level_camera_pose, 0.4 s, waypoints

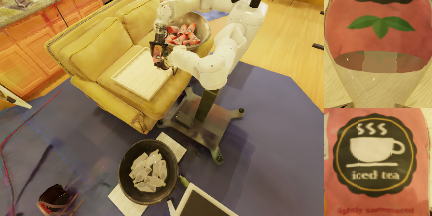R -57 761 951, -19 86 -46, -91 -34 -26, 66. L -28 777 829, -40 77 50, 91 30 29, 28. Camera 1127, -2 85 52, 100 2 0
R486690488481586454409466474066 L493694457460577550591530529028

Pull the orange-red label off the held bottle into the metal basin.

R486690488480586454410466475055 L493694457459576550591530529018
